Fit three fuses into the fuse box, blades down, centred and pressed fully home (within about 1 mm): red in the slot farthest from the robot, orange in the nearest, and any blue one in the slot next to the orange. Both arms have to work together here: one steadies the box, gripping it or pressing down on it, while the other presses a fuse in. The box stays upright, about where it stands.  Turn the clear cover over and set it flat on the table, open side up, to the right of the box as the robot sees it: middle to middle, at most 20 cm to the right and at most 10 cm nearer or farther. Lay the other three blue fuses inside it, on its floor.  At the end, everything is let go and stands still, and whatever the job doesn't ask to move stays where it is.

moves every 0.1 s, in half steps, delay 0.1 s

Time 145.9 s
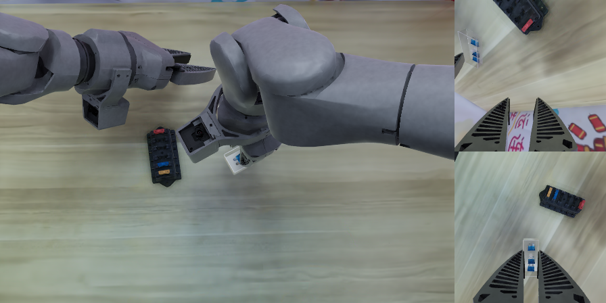C574 R512682304498600498451501587026e578569261 L495676341558574535427527562050e406579246 E500533

done
